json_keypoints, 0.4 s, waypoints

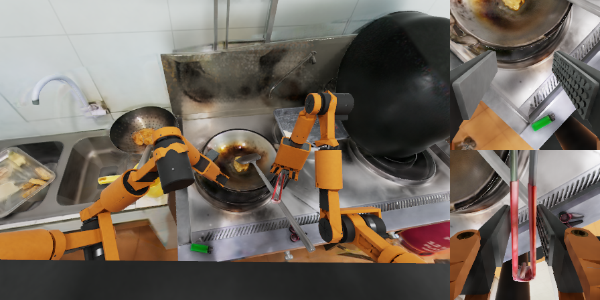R 432 -215 203, -11 3 -99, -33 -94 1, 24. L 413 12 277, 33 -25 -91, -60 -80 0, 54. Base. Camera 59 0 858, 62 -3 -79, 0 -100 4
{"right": {"points": [446.0, -218.5, 322.4, 439.8, -194.0, 203.0, 425.0, -235.9, 203.5]}, "left": {"points": [373.4, 41.4, 386.2, 390.6, -17.9, 276.9, 434.7, 41.2, 276.6]}, "base": [0.0, 0.0, 0.000]}

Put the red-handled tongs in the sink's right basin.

{"right": {"points": [452.6, -119.4, 335.0, 452.4, -106.3, 215.3, 441.3, -122.9, 215.2]}, "left": {"points": [358.1, 17.9, 383.5, 374.2, -44.0, 275.0, 421.5, 15.6, 274.7]}, "base": [-0.2, -0.3, 0.001]}
